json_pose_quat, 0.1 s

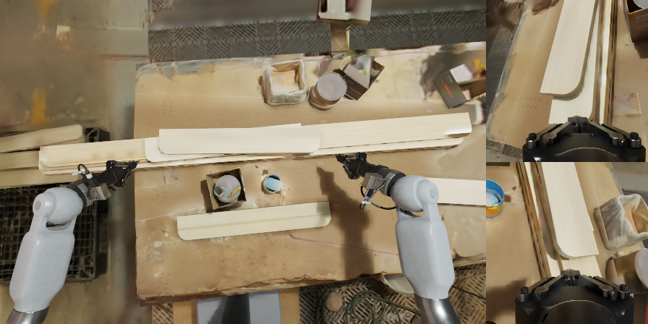R 656 -409 176, 51 35 -79, 86 -24 45, 0. L 684 290 174, 48 -40 -78, -88 -16 -46, 0. Camera 522 -72 1088, 14 -1 -99, -7 -100 0
{"right": {"position": [0.656, -0.409, 0.176], "rotation": [0.033, 0.715, 0.618, 0.326], "gripper": 0.000}, "left": {"position": [0.684, 0.290, 0.174], "rotation": [0.020, -0.686, 0.648, -0.330], "gripper": 0.000}}

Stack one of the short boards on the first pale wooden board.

{"right": {"position": [0.697, -0.411, 0.162], "rotation": [0.048, 0.692, 0.654, 0.300]}, "left": {"position": [0.732, 0.274, 0.162], "rotation": [0.034, -0.655, 0.689, -0.307]}}
